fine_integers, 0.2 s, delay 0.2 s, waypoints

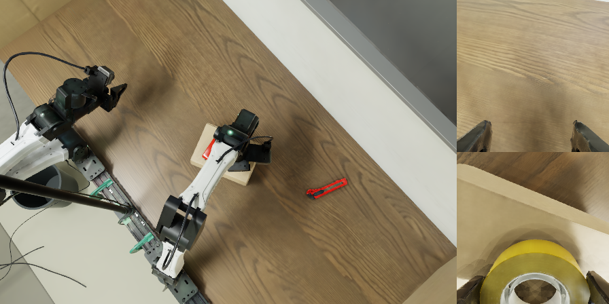R 396 -128 123, 12 -12 -99, -65 -76 1, 55. L 246 295 199, 85 20 -48, 24 -97 0, 44. Camera 215 -277 1225, 15 17 -97, 77 -64 0
39560,-12836,12323,28745,-10520,2373,5504,24595,29544,19929,-25895,-3114,-15293,4370

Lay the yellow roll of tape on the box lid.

39943,-12375,11723,28724,-10353,2874,4952,24525,29411,19221,-26020,-2771,-15340,4380
